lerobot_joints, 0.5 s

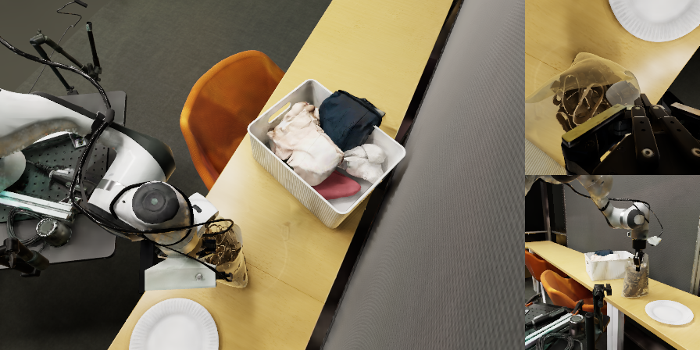R joints -38 33 10 -95 -6 128 -115, 595 -333 191, 0 0 -100, -100 2 0, 4. Camera 743 -562 1059, 3 45 -89, 100 -7 0
{"j1.pos": -37.6, "j2.pos": 33.3, "j3.pos": 9.7, "j4.pos": -95.0, "j5.pos": -6.5, "j6.pos": 128.2, "j7.pos": -114.5, "grip.pos": 5}

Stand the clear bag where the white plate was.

{"j1.pos": -37.6, "j2.pos": 32.8, "j3.pos": 9.7, "j4.pos": -95.8, "j5.pos": -6.3, "j6.pos": 128.5, "j7.pos": -114.5, "grip.pos": 32}
